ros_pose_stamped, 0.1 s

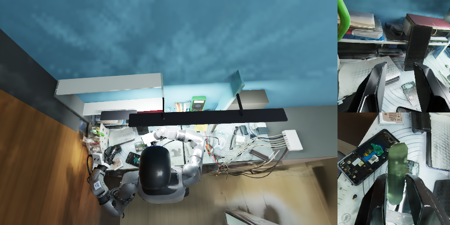R 199 91 126, -25 70 -67, 92 40 6, 20. L 175 267 187, 92 -32 -24, -26 -93 25, 29. Camera -25 -38 1046, 42 -2 -91, -6 -100 -1
right_pose: {position: {x: 0.1993, y: 0.0912, z: 0.1262}, orientation: {x: -0.492, y: -0.771, z: -0.246, w: 0.321}}
right_gripper: {position: 0.0199}
left_pose: {position: {x: 0.1750, y: 0.2670, z: 0.1870}, orientation: {x: 0.788, y: -0.029, z: 0.589, w: 0.179}}
left_gripper: {position: 0.0294}

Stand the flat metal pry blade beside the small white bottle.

right_pose: {position: {x: 0.2129, y: 0.1490, z: 0.1437}, orientation: {x: -0.570, y: -0.669, z: -0.353, w: 0.322}}
right_gripper: {position: 0.0000}
left_pose: {position: {x: 0.1792, y: 0.2599, z: 0.1736}, orientation: {x: 0.774, y: -0.023, z: 0.603, w: 0.190}}
left_gripper: {position: 0.0279}
